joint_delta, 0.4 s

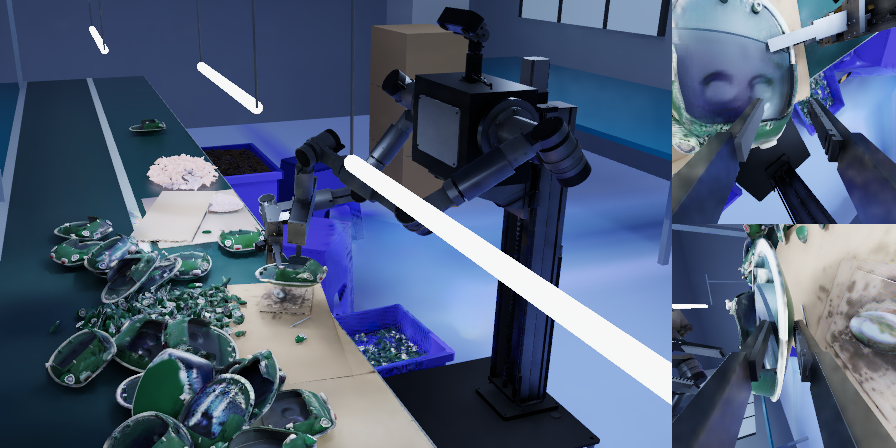R joints 126 -84 -79 -44 72 89 -10, 472 -122 98, 16 94 -29, -4 -29 -96, 19. L joints -142 -109 144 -64 -51 86 -36, 429 -66 176, -9 -47 -88, -44 -78 46, 37. Camera 947 1614 874, -32 -88 -34, -94 34 0

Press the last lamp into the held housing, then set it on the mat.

R500500501500502504501481 L518552530349590601167500
